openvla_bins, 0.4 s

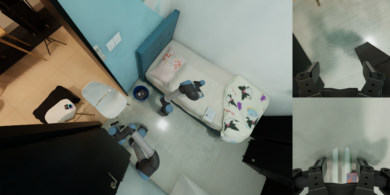R 796 -146 1574, -1 23 97, 100 9 -1, 44. L -328 382 1149, -1 22 97, 92 -39 9, 66. Camera 1964, 1 -22 -97

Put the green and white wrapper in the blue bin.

128 128 127 128 128 128 0 128 128 128 128 128 128 197
